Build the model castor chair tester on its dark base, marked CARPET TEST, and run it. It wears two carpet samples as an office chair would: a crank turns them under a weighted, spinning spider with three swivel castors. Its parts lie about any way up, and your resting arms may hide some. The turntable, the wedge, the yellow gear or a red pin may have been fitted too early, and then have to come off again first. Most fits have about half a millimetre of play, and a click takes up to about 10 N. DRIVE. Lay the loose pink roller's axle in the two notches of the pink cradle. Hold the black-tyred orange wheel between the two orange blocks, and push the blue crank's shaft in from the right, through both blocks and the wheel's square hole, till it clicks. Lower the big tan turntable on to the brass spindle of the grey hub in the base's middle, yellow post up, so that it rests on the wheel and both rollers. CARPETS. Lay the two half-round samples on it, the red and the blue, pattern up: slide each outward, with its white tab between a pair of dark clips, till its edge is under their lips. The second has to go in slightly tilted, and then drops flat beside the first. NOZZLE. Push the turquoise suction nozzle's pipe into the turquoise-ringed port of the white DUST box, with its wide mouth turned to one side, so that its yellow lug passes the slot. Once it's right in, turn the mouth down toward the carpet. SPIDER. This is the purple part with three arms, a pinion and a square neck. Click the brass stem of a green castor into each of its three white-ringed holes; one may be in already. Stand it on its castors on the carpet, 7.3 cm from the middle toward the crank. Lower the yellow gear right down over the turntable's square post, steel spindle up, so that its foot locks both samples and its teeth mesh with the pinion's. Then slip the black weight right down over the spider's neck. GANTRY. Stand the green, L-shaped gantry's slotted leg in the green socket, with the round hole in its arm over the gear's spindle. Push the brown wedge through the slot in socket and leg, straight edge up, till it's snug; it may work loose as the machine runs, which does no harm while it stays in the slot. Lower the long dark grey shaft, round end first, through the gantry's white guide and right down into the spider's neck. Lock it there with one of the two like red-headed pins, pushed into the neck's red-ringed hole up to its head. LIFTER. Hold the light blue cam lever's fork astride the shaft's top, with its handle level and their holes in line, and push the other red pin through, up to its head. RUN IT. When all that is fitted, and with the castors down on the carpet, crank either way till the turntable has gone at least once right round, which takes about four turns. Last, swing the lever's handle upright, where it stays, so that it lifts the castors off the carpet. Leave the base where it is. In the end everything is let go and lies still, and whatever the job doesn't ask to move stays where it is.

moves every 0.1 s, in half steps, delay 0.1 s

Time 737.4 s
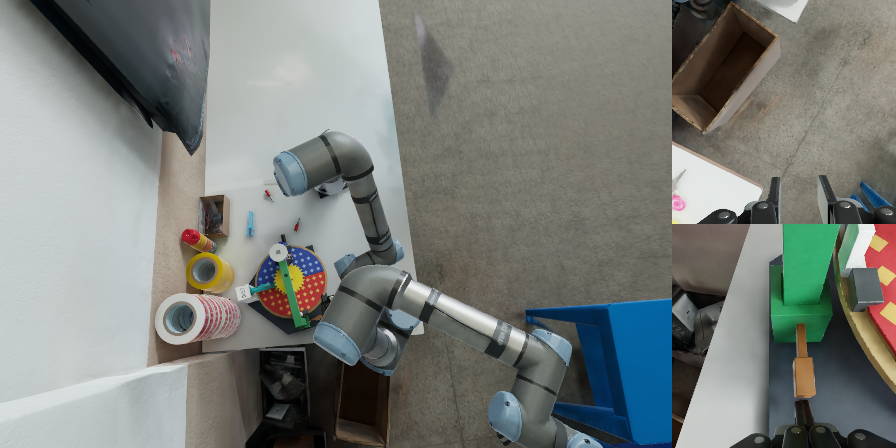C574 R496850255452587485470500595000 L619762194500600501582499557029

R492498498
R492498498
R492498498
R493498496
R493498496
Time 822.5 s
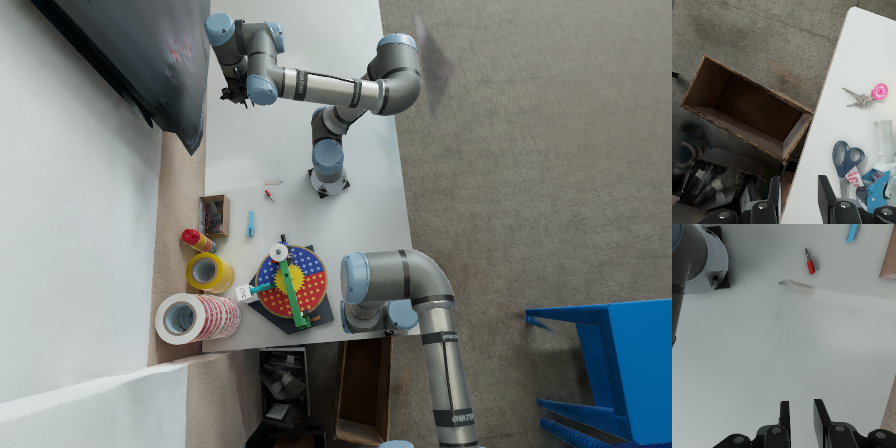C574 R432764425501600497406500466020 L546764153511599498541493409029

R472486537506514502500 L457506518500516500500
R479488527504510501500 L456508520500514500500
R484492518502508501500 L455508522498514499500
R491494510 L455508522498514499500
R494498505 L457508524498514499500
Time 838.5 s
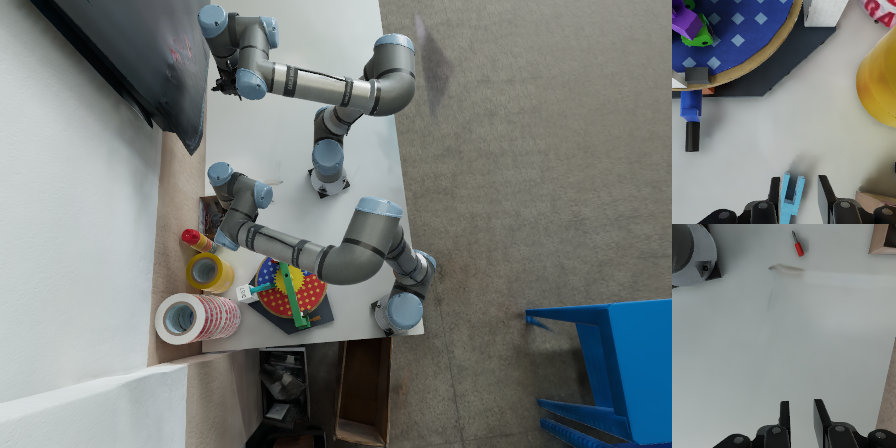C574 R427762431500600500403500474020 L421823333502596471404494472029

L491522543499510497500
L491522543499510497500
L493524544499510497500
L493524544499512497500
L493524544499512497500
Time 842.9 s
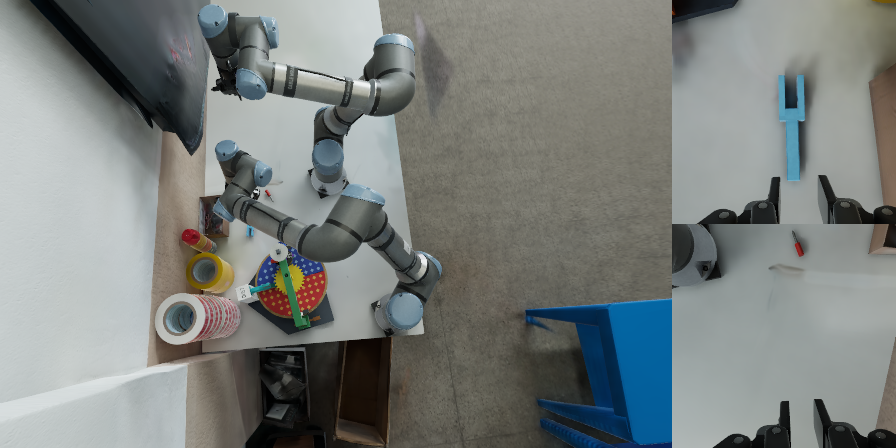C574 R427762431500600500403500474020 L417840359500595470400499496029

L502540488499500497500
L502538488
L502536488
L502534486
L502532488
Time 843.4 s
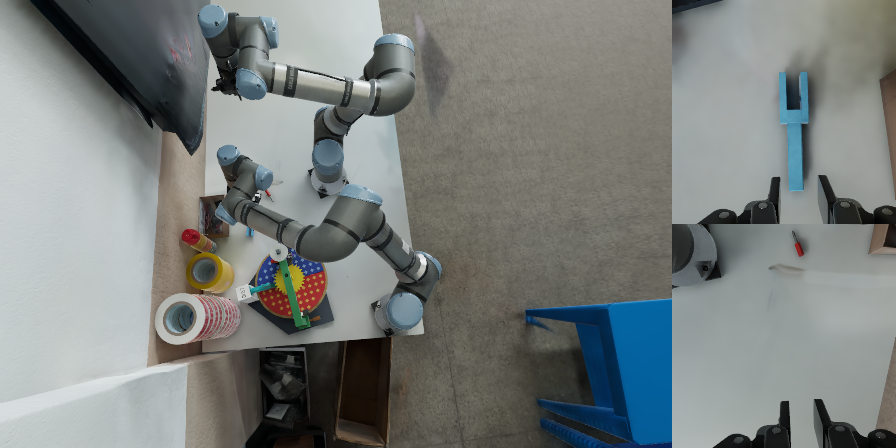C574 R427762431500600500403500474020 L418845357501595470400500496029

L502530488
L501522490
L501520490
L500518492
L500518492
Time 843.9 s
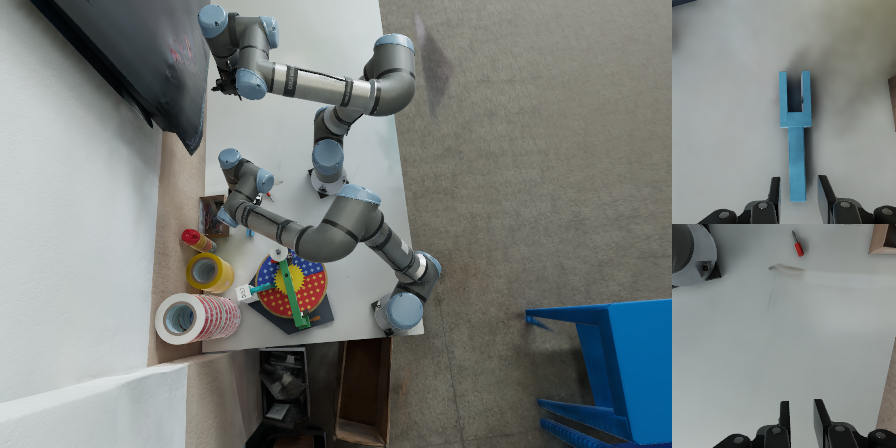C574 R427762431500600500403500474020 L418849356501595470400500496029

L500518492
L500518492
L500516492
L500516492
L500514494
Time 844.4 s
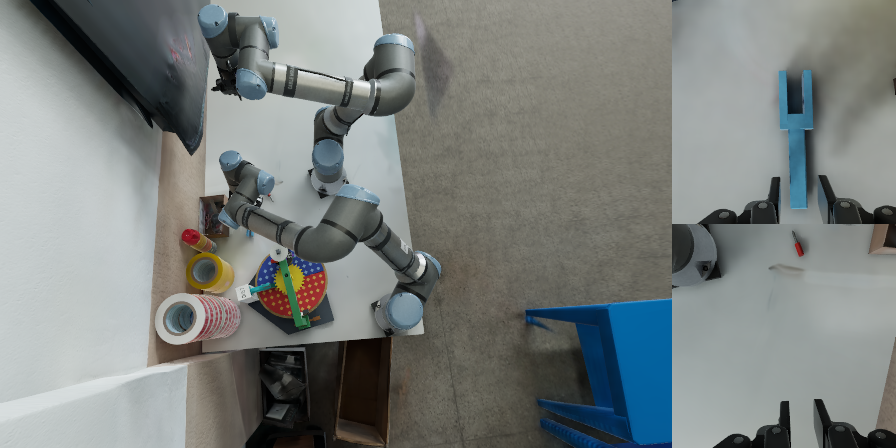C574 R427762431500600500403500474020 L418851356501595470400500496029

L500512494
L500512494
L502510494
L502510494
L502510494
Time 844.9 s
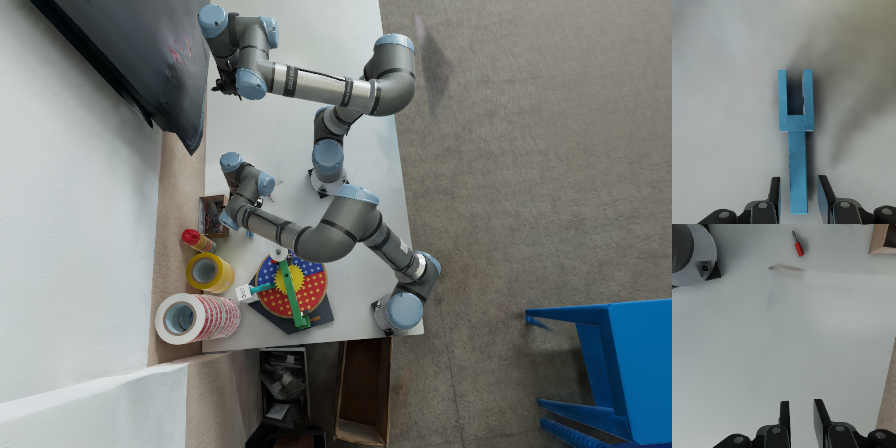C574 R427762431500600500403500474020 L418853355501595470400500496029

L500510494
L500510494
L500510494
L500508494
L500508494
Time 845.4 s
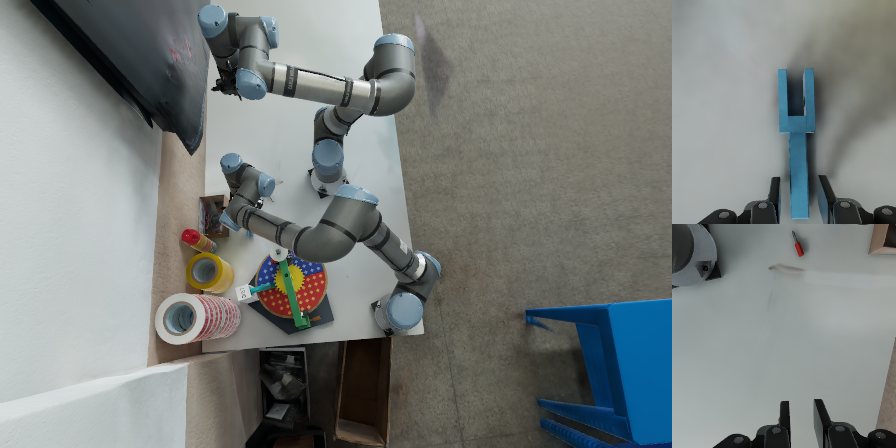C574 R427762431500600500403500474020 L418854355501595470400500496029

L500508494
L502508494
L501506496
L501506496
L501504496500500500471
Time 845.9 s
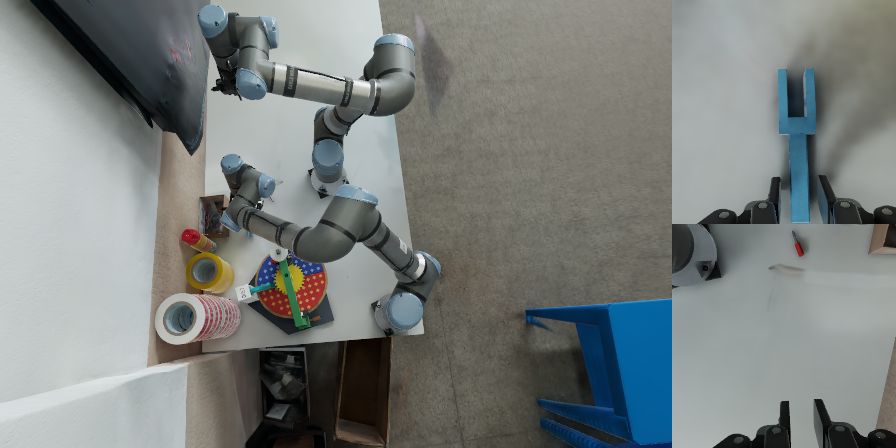C574 R427762431500600500403500474020 L418855354501595470400500496029

L501502496500500500471
L499502496500500500471
hold
L499498497500500500480
L500498500500500500487
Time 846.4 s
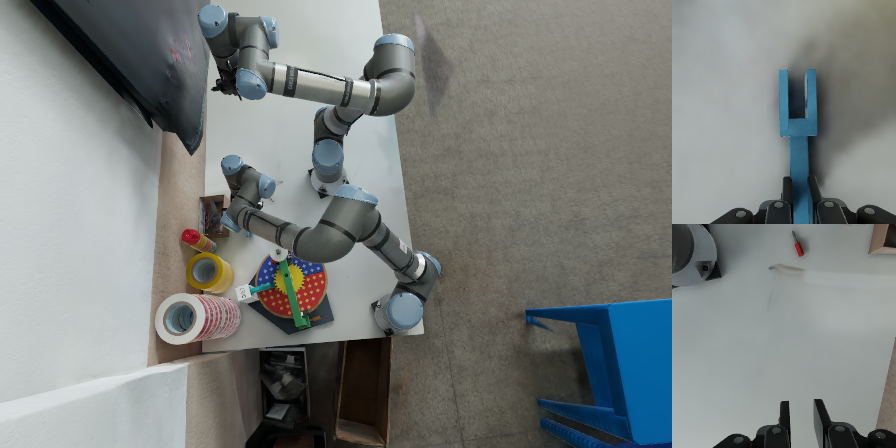C574 R427762431500600500403500474020 L418856354501595470400500496013

L500498500500500500487
L500498500500500500487
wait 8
L500486500
L500474500
L502462501
L499452502
L499452502
L501450498
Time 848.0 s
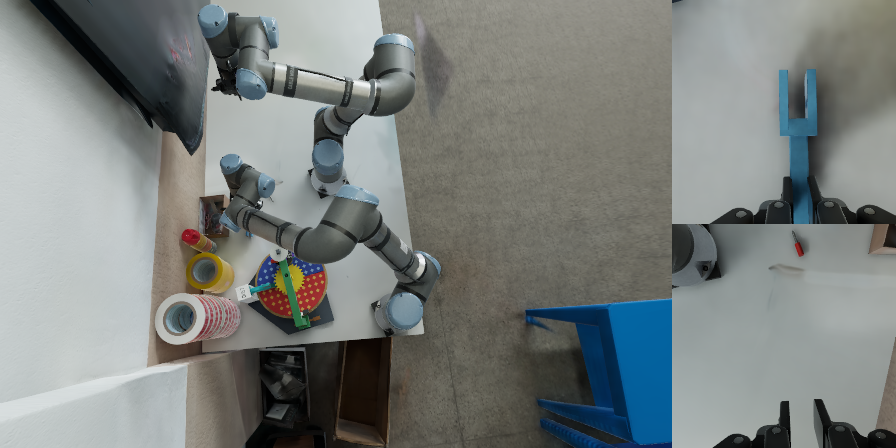C574 R427762431500600500403500474020 L418854353502595470400501496013

L502450494
L503450490502498501490
L504448489
L506448487502496501490
L506454487
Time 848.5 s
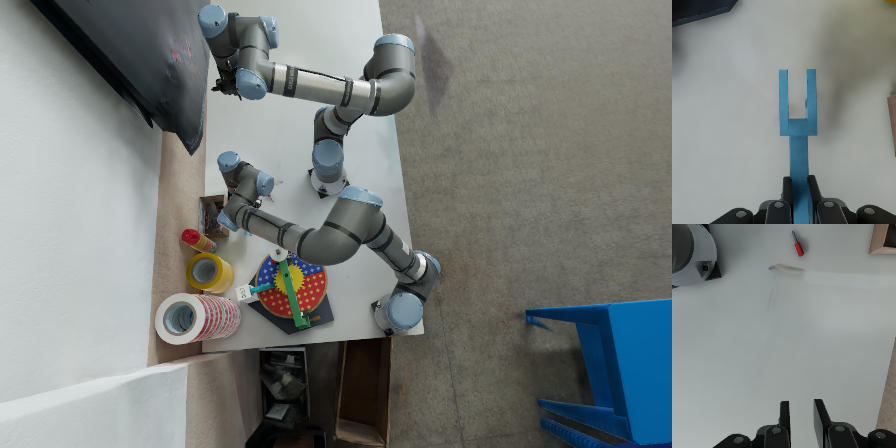C574 R427762431500600500403500474020 L418846352502595470400500496013

L509456486502494501490
L508456482502494501490
L510456480502492501490
L511456478502492501490
L512456476501492503490
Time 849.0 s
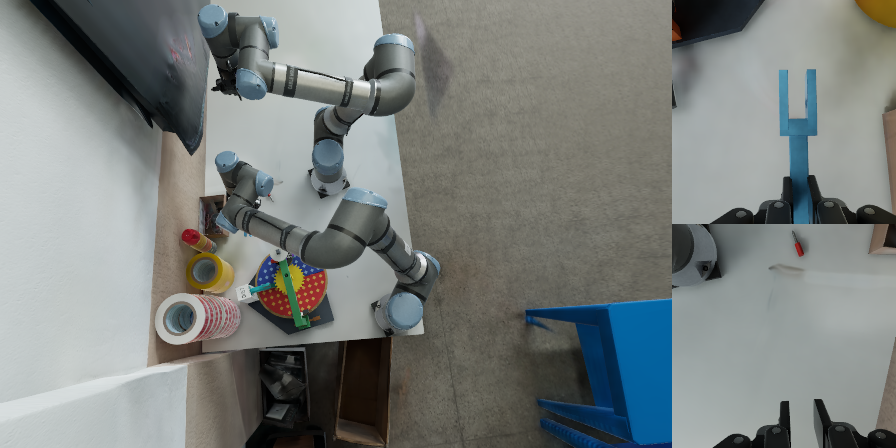C574 R427762431500600500403500474020 L419840350502596471400500493013

L512456476501494503490
L512456474501494503490
L509460478502494501490
L510460476502494501490
L510460476504492501490
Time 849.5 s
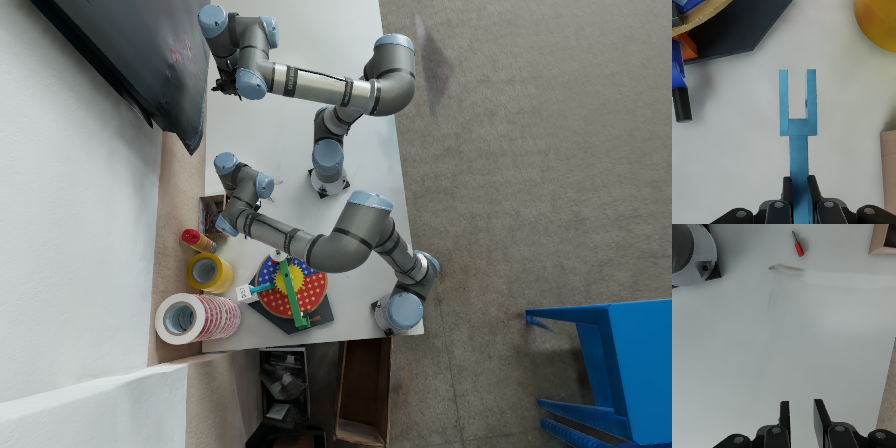C574 R427762431500600500403500474020 L421834346502596472401499490013

L512460476504492501490
L512458474504492501490
L512458474504492501490
L513458473502492501490
L513458473502492501490
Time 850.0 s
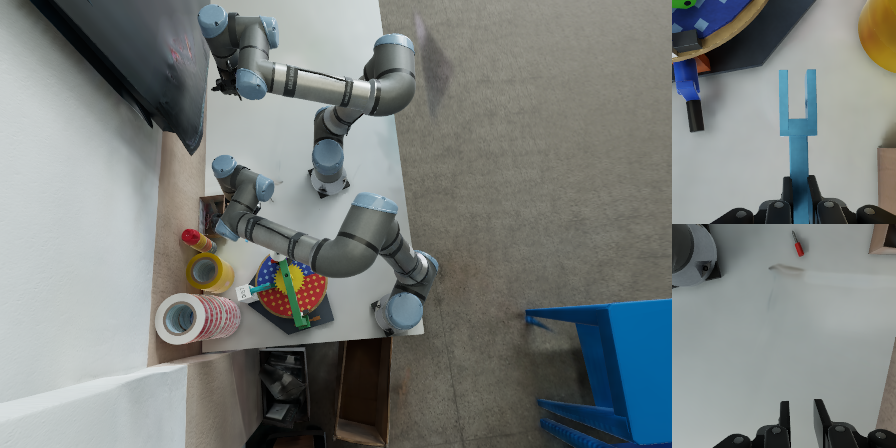C574 R427762431500600500403500474020 L422828342503596473401499486013

L512462476502494501490
L512462476501494503490
L512462476501494503490
L512460474501492503490
L513458473502492501490
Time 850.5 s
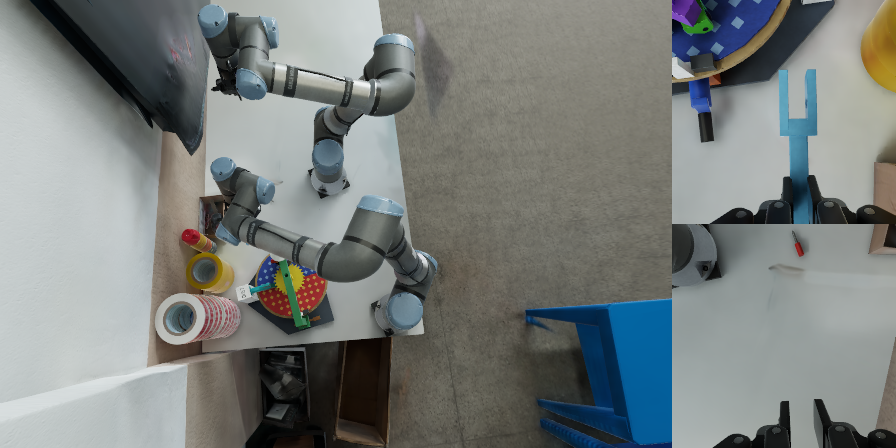C574 R427762431500600500403500474020 L424823338503597474402499483013

L513458473504492501490
L513458471504492501490
L513458471504492501490
L512462474502492501490
L512464474502492501490
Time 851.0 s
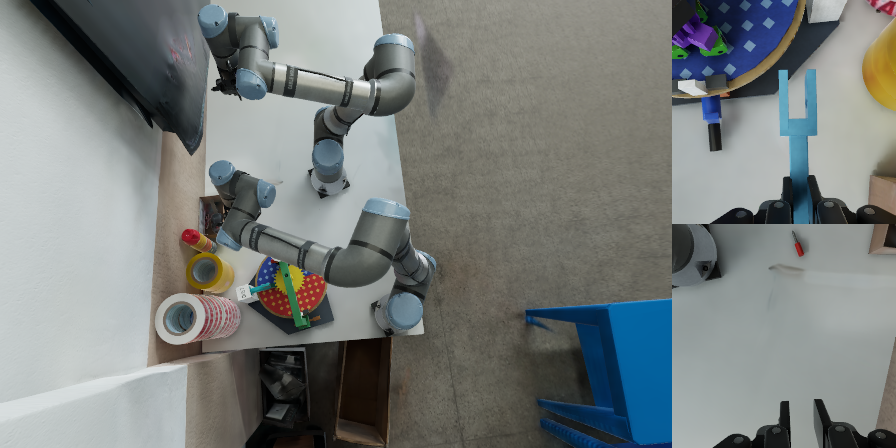C574 R427762431500600500403500474020 L426817334504597476402498479013

L512464474502492501490
L513462473501492503490
L513462471503492503490
L513460471503492503490
L513460471504492501490
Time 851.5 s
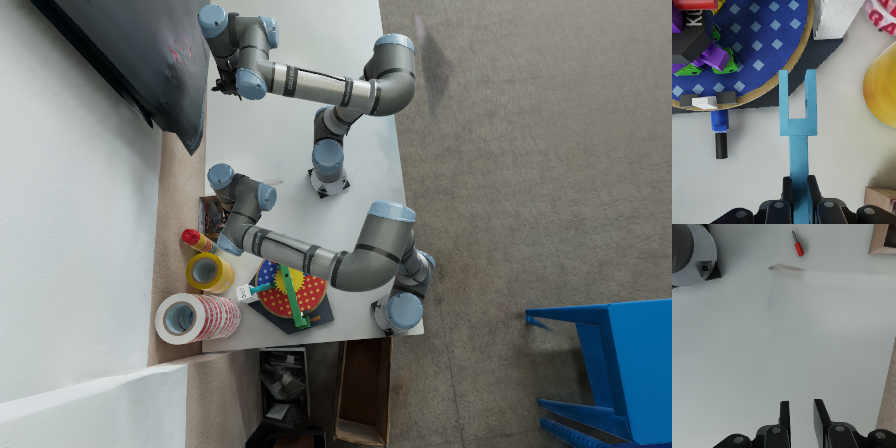C574 R427762431500600500403500474020 L427812329504597477403498475013

L513460471504492501490
L512464474502492501490
R500510494498498499510 L513466473502492501490
R502520488498496499510 L513466473502492501490
R502530482496496499510 L513464471502492501490
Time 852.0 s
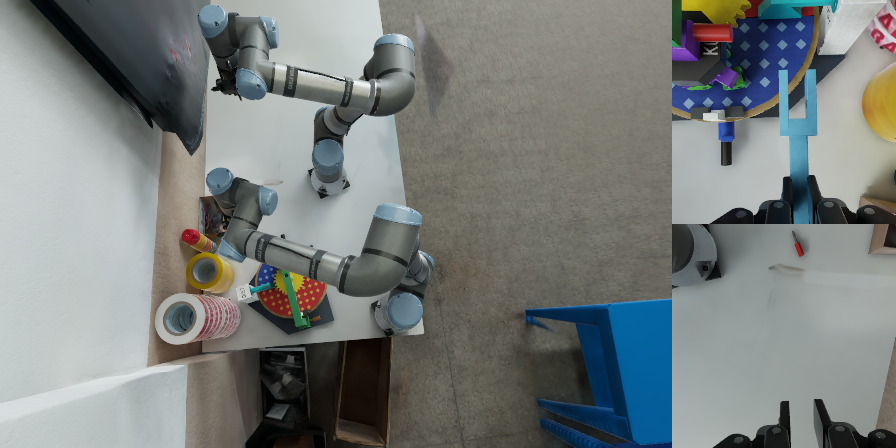C574 R427762430500600499403500474020 L429806325504597478404497471013

R501536477494494498510 L514462469504492501490
R501540475494494498506 L516462469504492501490
R501542475494494498500 L516462469503492503490
R501542475494494498500 L516462469503492503490
R501538477494494498500 L513466473501492503490
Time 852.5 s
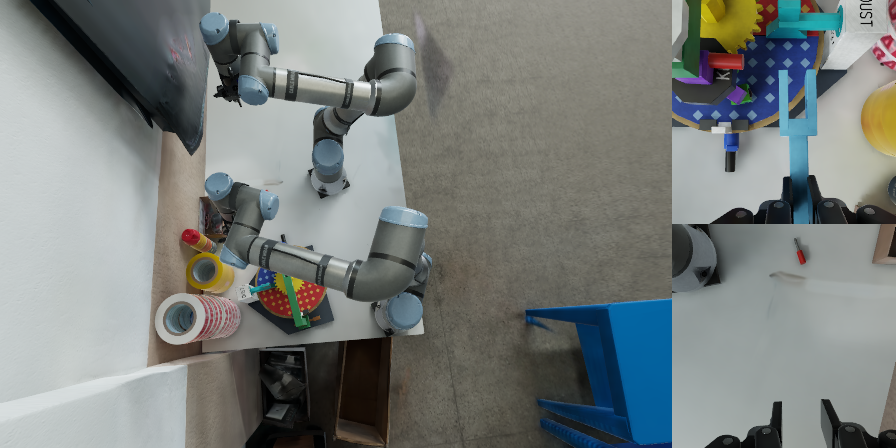C574 R427767428501600497404500472031 L431802321504598480405497468013

R501538477494494498500 L513466473502492501490
R501538477494494498500 L513466471502492501490
R501538477494494498500 L514466469502490501490
R501540475494496498500 L515466467504490501490
R500540475495496496500 L515466467504490501490
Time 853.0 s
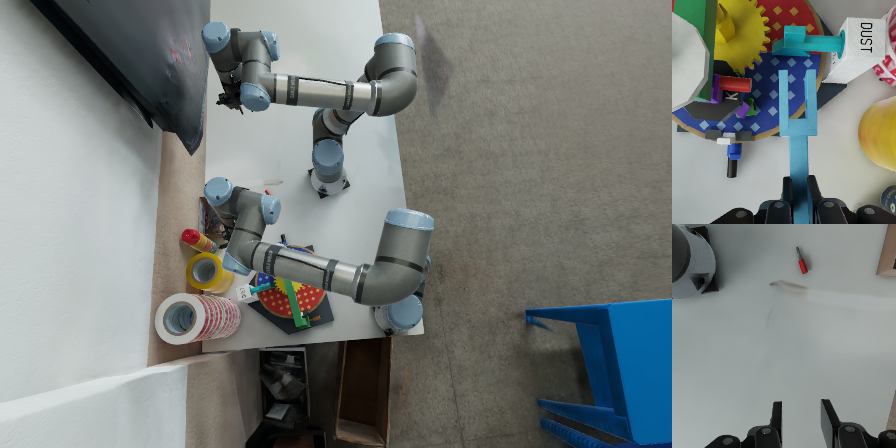C574 R428773424502600494405500469031 L433797316504598481407497463013

R500542475495496496500 L517464467504490501490
R500542475495494496500 L517464467504490501490
R501538477494494498500 L515468471501492503490
R501538477494494498500 L513468471501492503490
R501538477494494498500 L514468469501492503490
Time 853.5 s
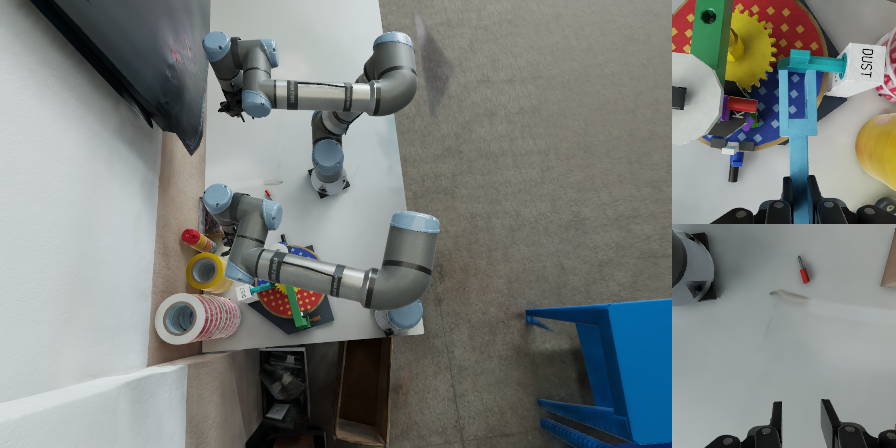C574 R428779420504600492406501467031 L435792311505598483409497459013

R501540475494496498500 L515468467504492501490
R501540475494496498500 L515468467504490501490
R501542475494496498500 L517468466504490501490
R501542475495494496500 L517468466504490501490
R501542475495494496500 L517468466504490501490
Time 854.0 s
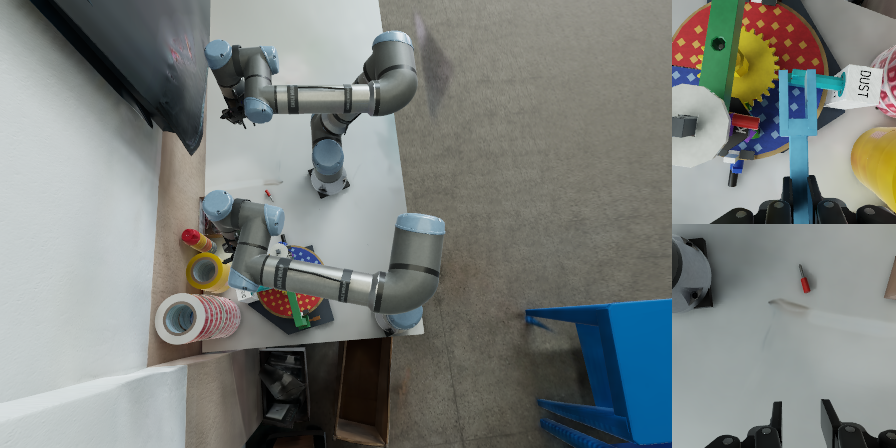C574 R428785417505599489407501464031 L437787306504599484411497455013

R501538477495494496500 L514470469502492501490
R501538477495494496500 L514470469502492501490
R501538477494496498500 L515470467501492503490
R501540475494496498500 L515470467503490503490
R501542475494496498500 L517470466503490503490
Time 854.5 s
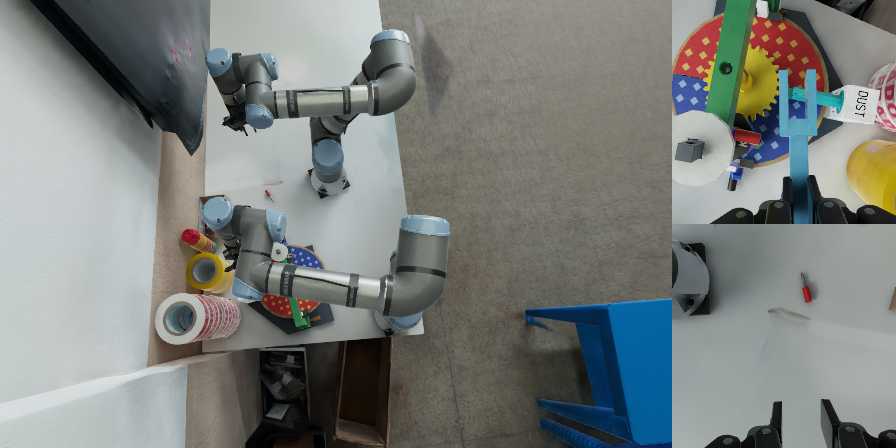C574 R428791414507599486408501462031 L439783300504599485413497451013

R500542475495494496500 L518470464504490501490
R500542475495494496500 L518470464504490501490
R500542475495494496500 L518470464504490501490
R501538477495496496500 L515474467504490501490
R501540477495496496500 L515474467504490501490
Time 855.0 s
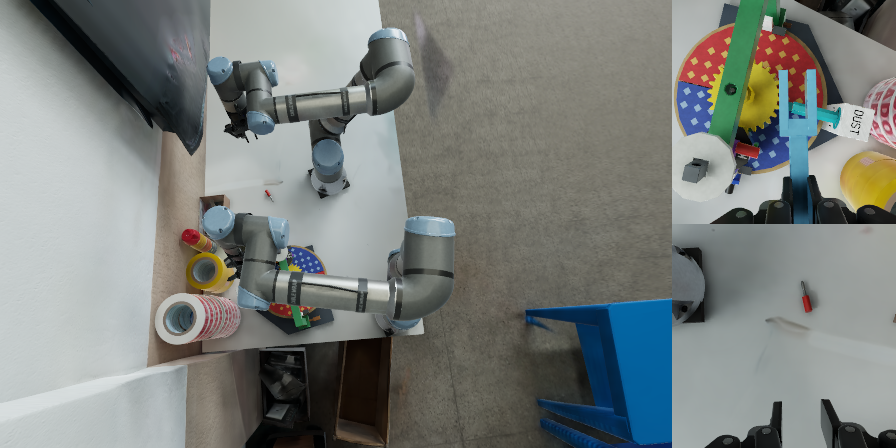C574 R428797410508598484409501459031 L441779295504599487416497446013

R501540477494496498500 L515476465502490501490
R501540475494494498500 L518476464502490501490
R501542475494494498500 L518474464501490503490
R501542475495494496500 L518474462503490503490
R501542475495494496500 L518474462503490503490
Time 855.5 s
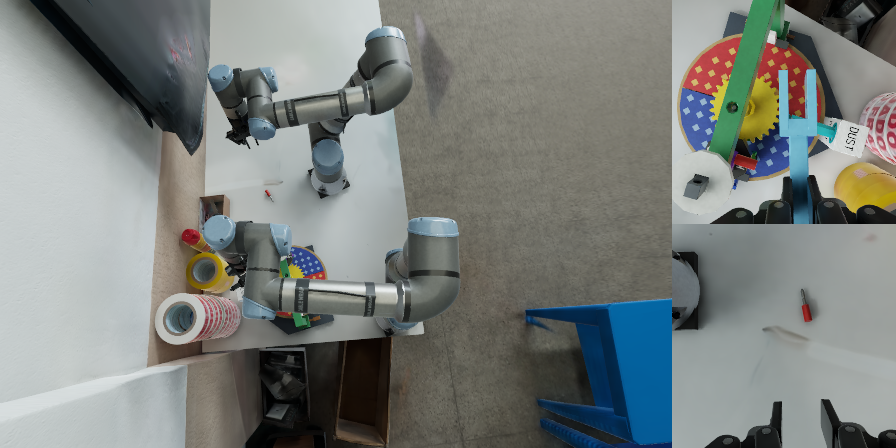C574 R428802407510598481410501457031 L443775289504599489419497442013

R501542475495494496500 L518474462504490501490
R501538477495496496500 L515476465504490501490
R501538477495496496500 L515478465504490501490
R501540477495496496500 L516478463504490501490
R501540475495496496500 L518480462504490501490
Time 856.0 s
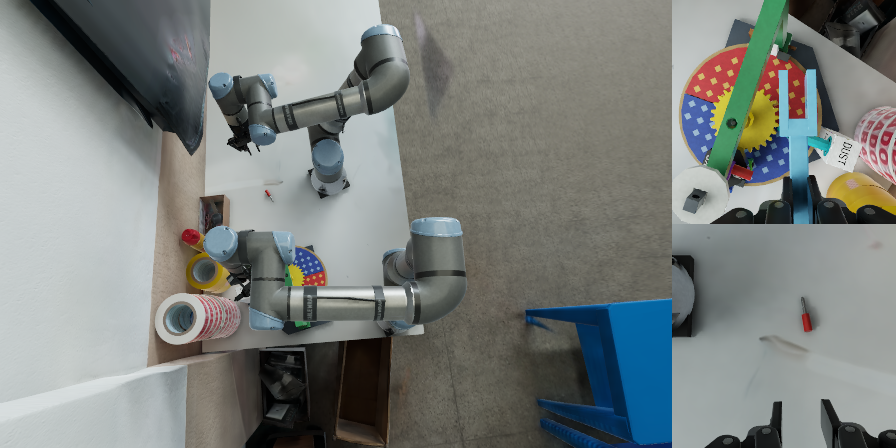C574 R428808403512597479411501455031 L446772284504600491422497437013

R501542475495494496500 L518480462504490501490
R501542475495494496500 L519480460503490503490
R501542475493494496500 L519480460503490503490
R501544475493494496500 L519478460503488503490
R501538477494496498500 L518480464504490501490
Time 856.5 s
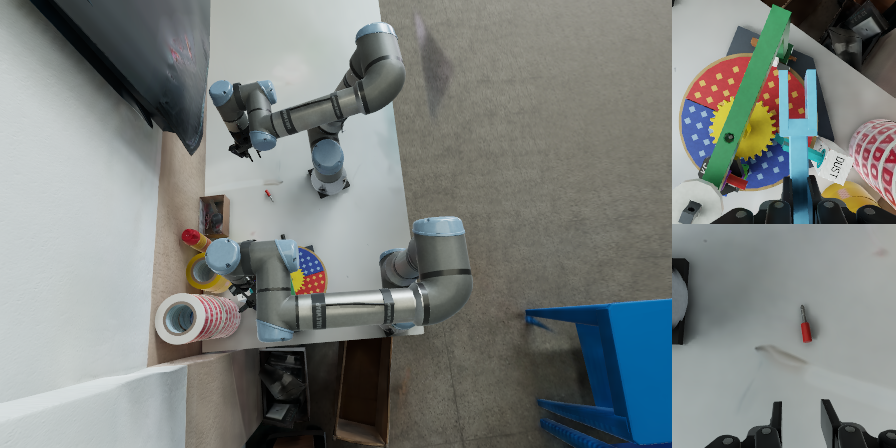C574 R428814400514596477412502453031 L448770278503600492425497434013

R501540477494496498500 L518482464504490501490
R501538475494496498500 L518484464504490501490
R501540475495496496500 L518484462504490501490
R503542476495496496500 L519484460504488501490
R503542476495496496500 L518484457504488501490
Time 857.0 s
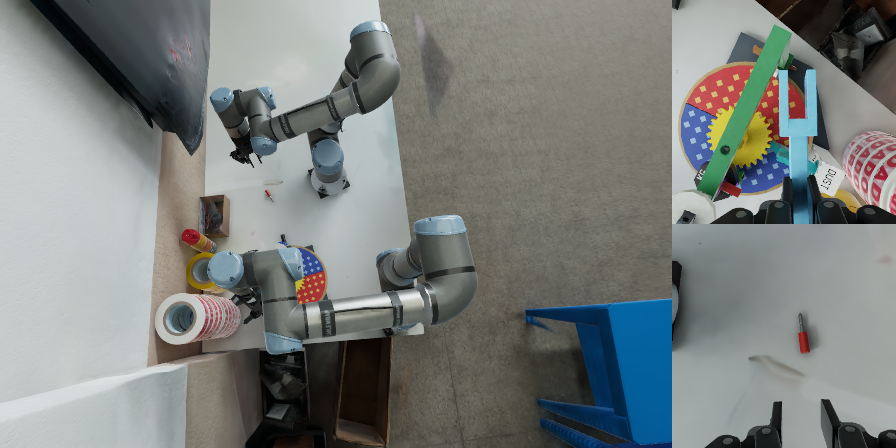C574 R428820396516595474413501451031 L450767272503600494429498430013

R503542476495494496500 L518484457503488503490
R501542475495494496500 L517484459503488503490
R501538477495494496500 L518486464503490503490
R501536477495496496500 L517488466504490501490
R502534480497496497500 L517490467502492501490
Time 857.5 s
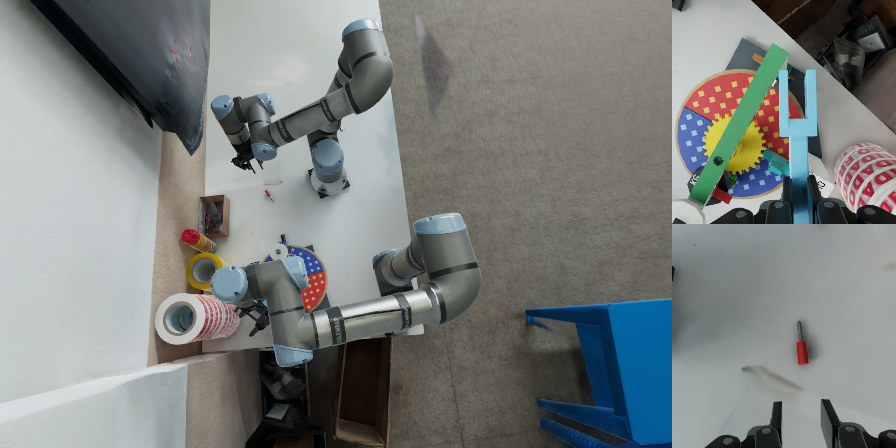C574 R428826393518594472414501449031 L453765265502600496434498425013

R502532482 L514492469502492501490
R501528484497496497500 L513492473502492501490
R502526486 L512494474502494501490
R502524486 L512494476502494501490
R502522488496498499500 L510494480502494501490
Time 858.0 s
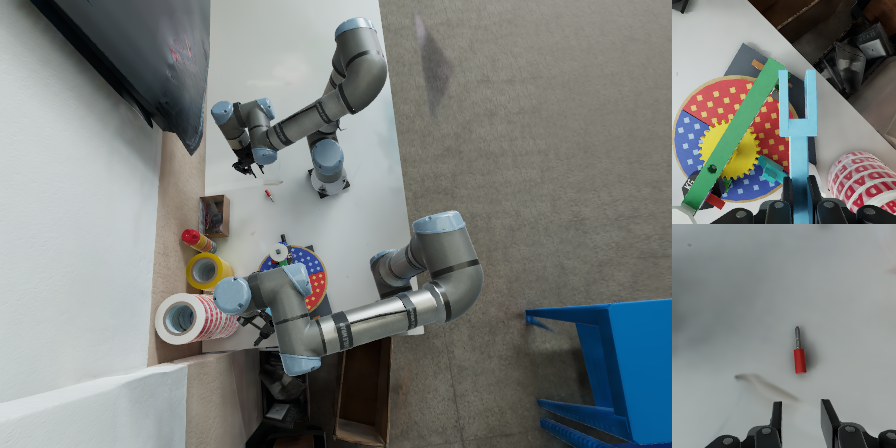C574 R428831390520594471415502447031 L455764260501600497437499422013

R502520488 L510494482
R501518490 L509496484
R501516490496498499500 L509496486502496501490
R500514492 L506496487
R500514492 L506496489
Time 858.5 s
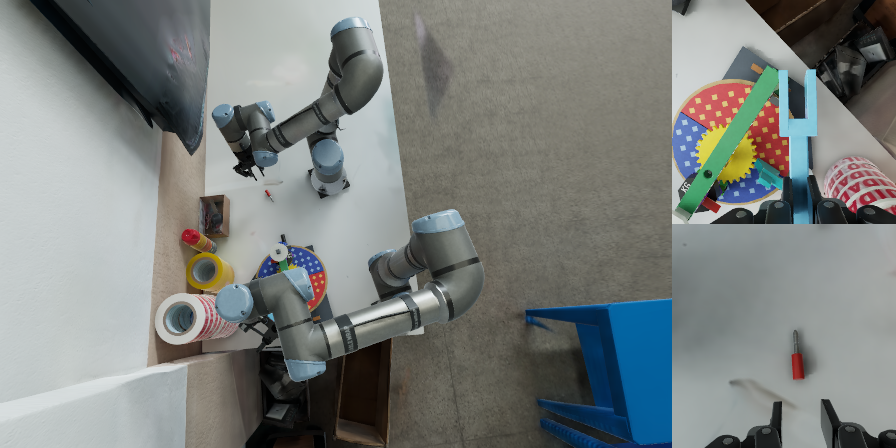C574 R428833388521593470416501446031 L456763257501600498439499421013

R502512492 L506496489502496501490
R502510492 L505496491
R502510494 L507496492
R502510494499498497500 L506496494
R502508494 L506496494
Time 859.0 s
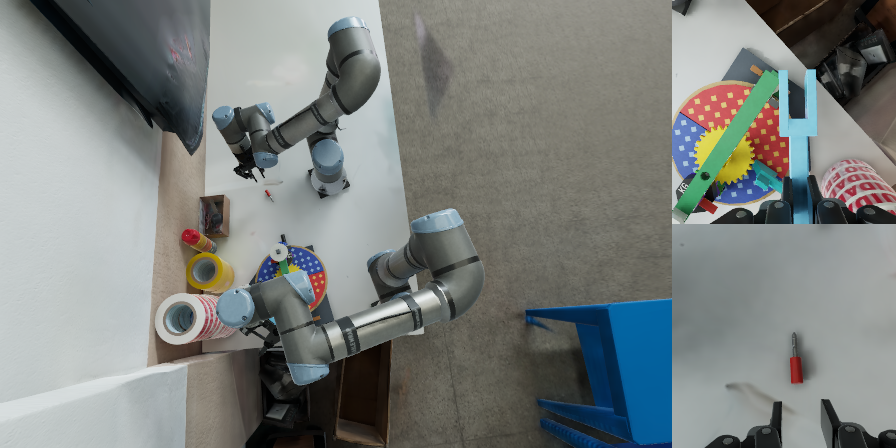C574 R428835387521593469416501446031 L457763256501600499440500420013

R502508494 L504496495502498501490
R501508496 L504498495
R501508496 L504498495
R501508496 L504498495501498503490
R501508496 L504498493
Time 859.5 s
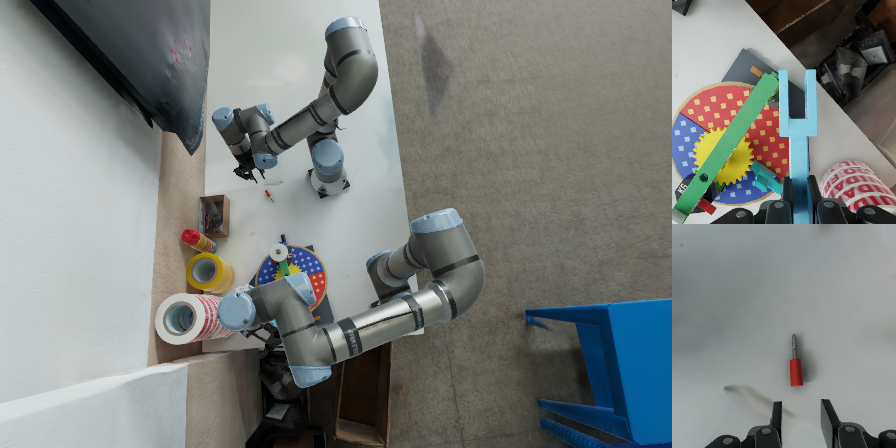C574 R429836387522592469416501445031 L457763254501600499441500419013

R502508494 L504496493499498502490
R502508494 L504496493
R501508496 L504496495
R501506496 L503496497
R501504498
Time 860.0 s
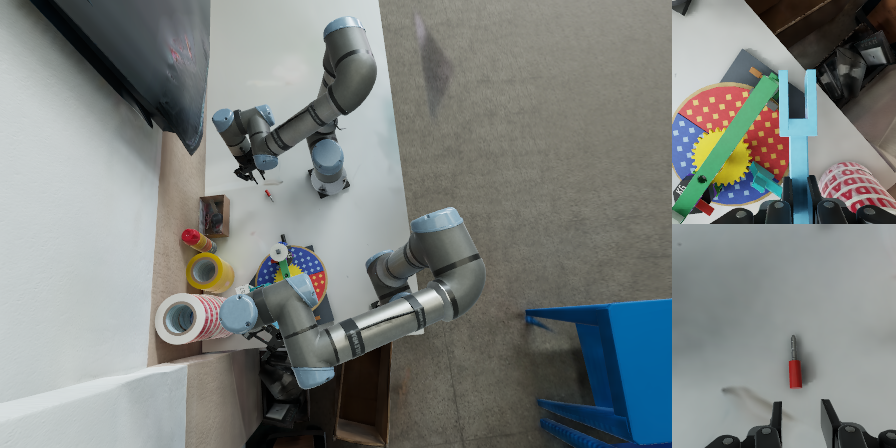C574 R429837386522592469416501445031 L458763253500600499442500419013

hold
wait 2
R504510493508498500500
R506520487516498503500
R509528484524498503500
R510530482525498506500
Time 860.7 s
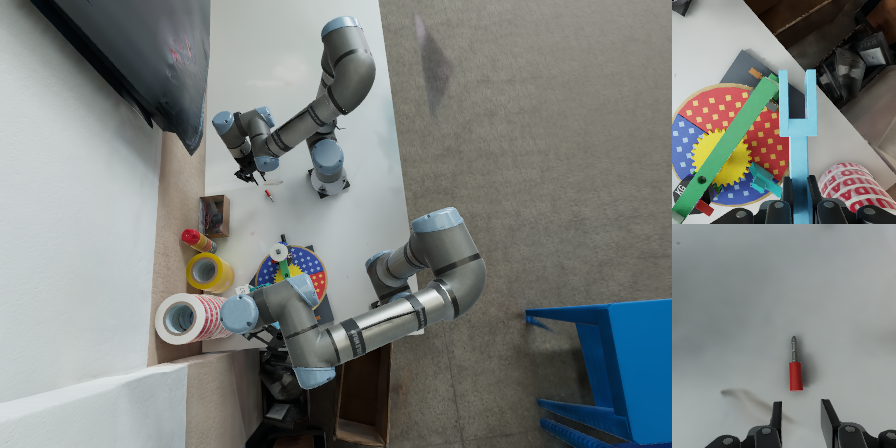C574 R429839385522593471417503445031 L458762253500600499442499419013

R510532482525500506500
R510534482525500506500
R509534484523500505500
R509532486522500505500
R506530487520498504500
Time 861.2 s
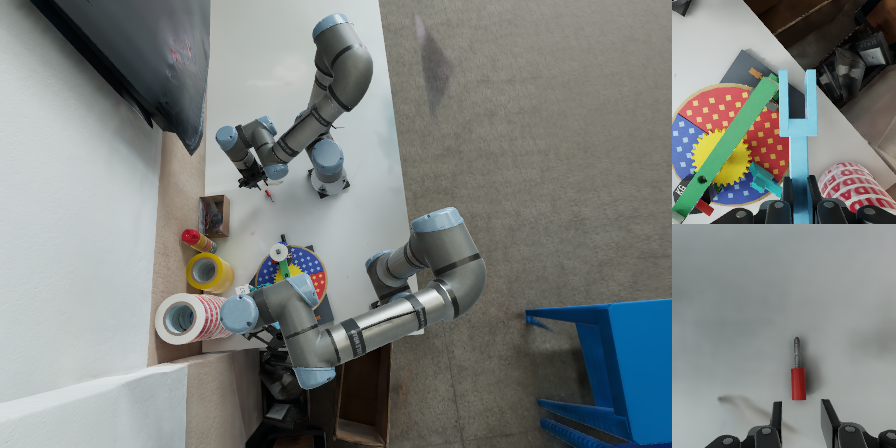C574 R431844382520597484417508445031 L458762253500600499442499419013

R506526489518498503500
R505526491513498504500
R504524493510500503500
R503522497506500502500
R503520497
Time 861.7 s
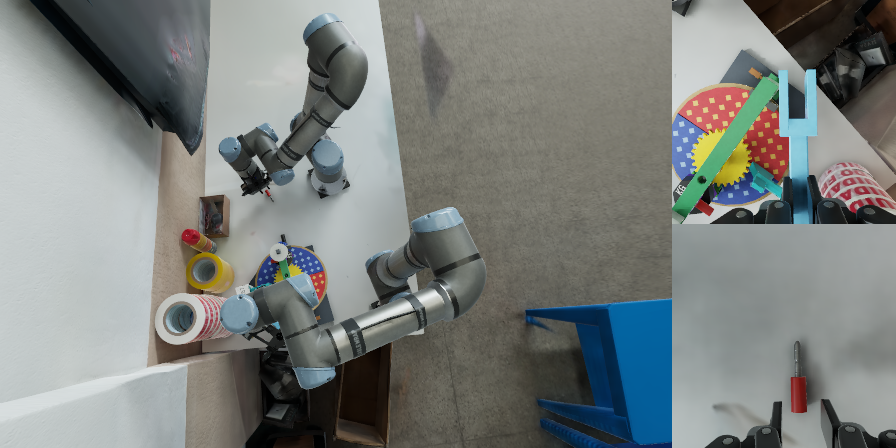C574 R432848381519598492417511446031 L458762253500600499442499419013

R503518499
R503518499
R503516499502500501500
R503514499
R502512501
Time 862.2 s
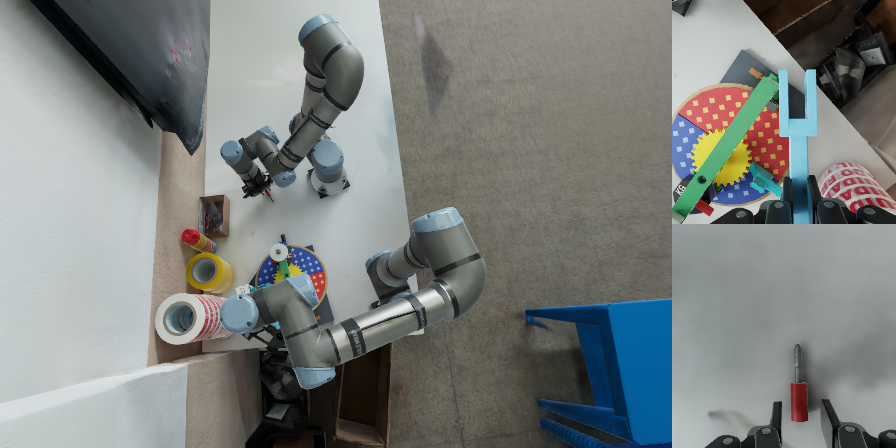C574 R432851380518598493417512446031 L458762253500600499442499419013

R502512501
R502510501504500501500
R502508501
R500508500
R500508500
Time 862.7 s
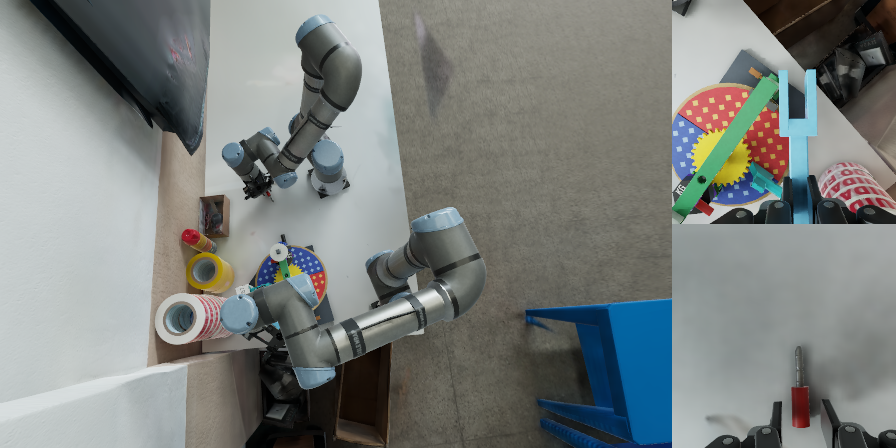C574 R433852380518598494417512446031 L458762253500600499442499419013

R500508500
R500508500
R500508500
R500508500
R502508501
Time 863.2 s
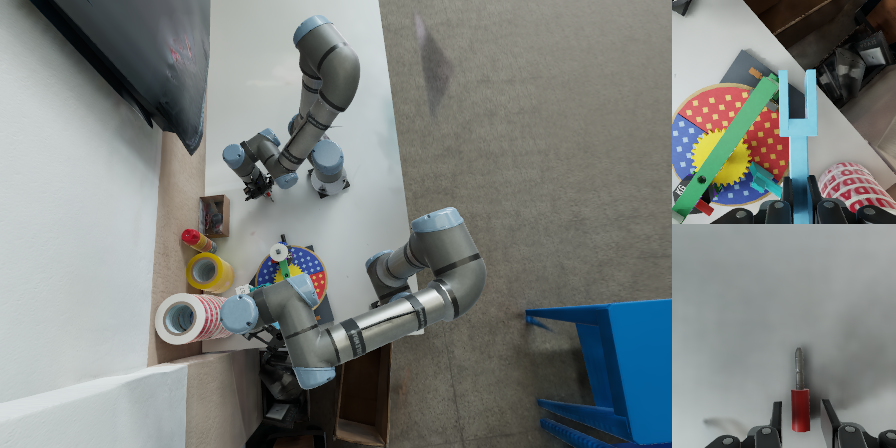C574 R433853380518598495417512446031 L458762253500600499442499419013

R502508501
R502508501
R499506502
hold
hold
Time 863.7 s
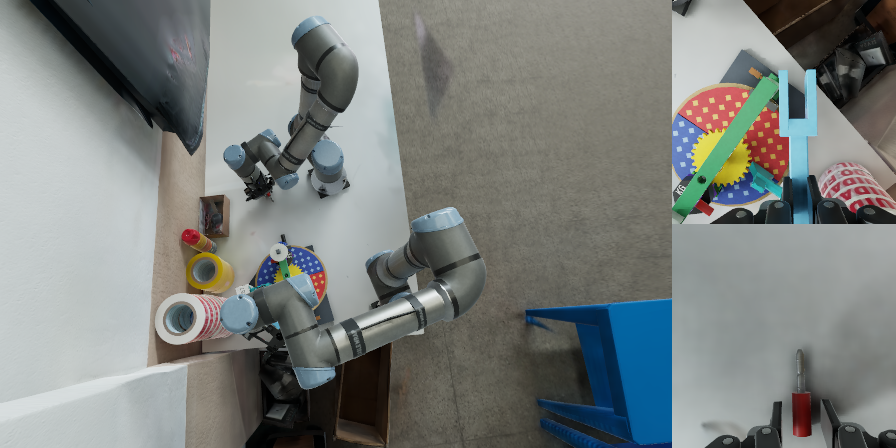C574 R433855380518598495417512446031 L458762253500600499442499419013

R499500502500500500470
R499500502500500500470
R499500502500500500470
hold
R500500500500500500477
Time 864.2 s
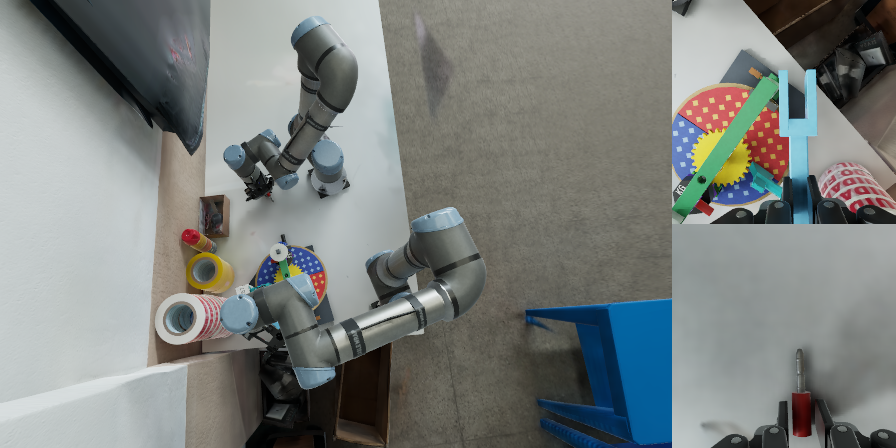C574 R433855380518598495417512446023 L458762253500600499442499419013

R500500500500500500487
R500500500500500500487
R500500500500500500487
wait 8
L503502511498512499490
L505504523498524499490
L508506528496530501490
L510506535494538500490
L511506539493544502490
